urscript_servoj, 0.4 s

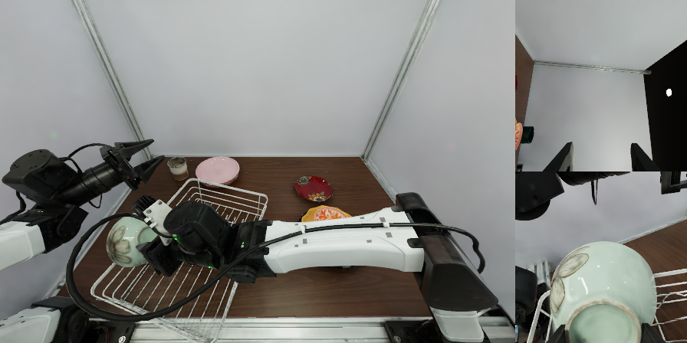R joints 80 125 102 3 10 11, 136 233 210, 33 88 -34, 92 -38 -12, 53. L joints -6 56 30 39 41 -107, 301 259 329, 66 -73 17, 0 22 97, 44. Camera -87 6 582, 77 0 -63, 0 -100 0
servoj([1.4042, 2.1898, 1.7830, 0.0533, 0.1691, 0.1950]) # right
rq_move(110) # right
servoj([-0.1048, 0.9709, 0.5196, 0.6776, 0.7233, -1.8645]) # left
rq_move(135) # left

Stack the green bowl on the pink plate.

servoj([1.2687, 2.0990, 1.6344, 0.1645, -0.0501, 0.3013]) # right
rq_move(219) # right
servoj([-0.0233, 1.0680, 0.5444, 0.7012, 0.8690, -1.8556]) # left
